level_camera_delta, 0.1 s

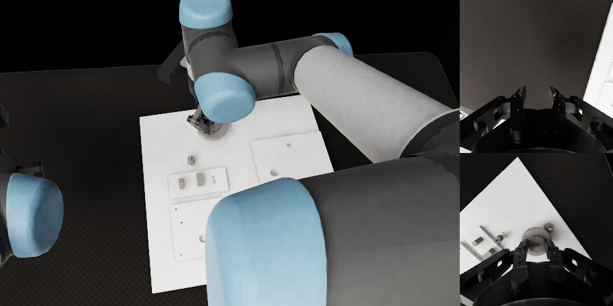R -38 696 479, -1 100 1, 48 0 88, 31. L -343 620 264, 0 100 0, 95 0 30, 42. Camera 760, 0 87 50, 100 0 0

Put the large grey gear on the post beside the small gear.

R488505498499498499469 L500500500
